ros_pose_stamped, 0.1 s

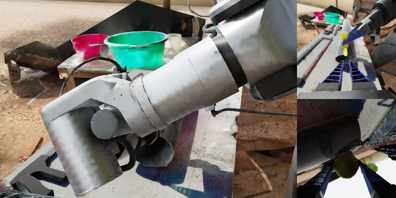R 396 174 145, 63 31 -71, -9 94 34, 79. L 375 289 143, 8 -92 -39, -97 -15 17, 21. Camera 154 819 472, 33 -85 -41, -93 -36 0
right_pose: {position: {x: 0.3956, y: 0.1742, z: 0.1445}, orientation: {x: 0.019, y: 0.924, z: 0.177, w: 0.340}}
right_gripper: {position: 0.0794}
left_pose: {position: {x: 0.3752, y: 0.2887, z: 0.1435}, orientation: {x: 0.663, y: -0.505, z: 0.370, w: 0.410}}
left_gripper: {position: 0.0213}

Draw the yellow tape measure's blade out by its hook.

right_pose: {position: {x: 0.3955, y: 0.1741, z: 0.1443}, orientation: {x: 0.020, y: 0.924, z: 0.177, w: 0.339}}
right_gripper: {position: 0.0389}
left_pose: {position: {x: 0.3755, y: 0.2889, z: 0.1433}, orientation: {x: 0.663, y: -0.505, z: 0.371, w: 0.410}}
left_gripper: {position: 0.0221}
